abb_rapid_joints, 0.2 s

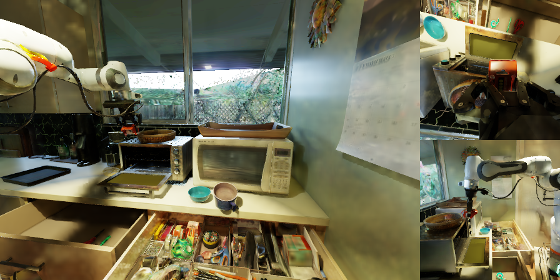R joints 3 2 19 -91 -2 104 -9, 577 231 575, 16 4 -99, -52 85 -5, 57. Camera 25 -580 689, 86 48 -19, 49 -87 0
MoveAbsJ [3.2,1.8,19.5,-91.4,-2.0,104.4,-9.2], vmax, fine, tool0;
g_MoveTo 57.1;

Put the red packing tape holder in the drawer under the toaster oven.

MoveAbsJ [4.1,-5.2,20.8,-101.9,-0.4,107.9,-5.6], vmax, fine, tool0;
g_MoveTo 18.2;
